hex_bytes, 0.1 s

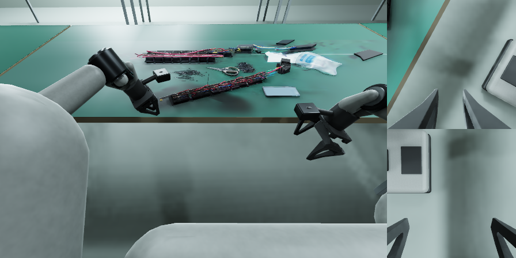R 309 415 350, -42 91 0, 1 0 100, 90. L -135 412 501, 37 91 20, 47 0 -88, 27. Base. Camera 524, -1 71 70, 100 1 0

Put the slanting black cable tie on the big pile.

80080080080080080001E800800800800800800B3B83D7F1800
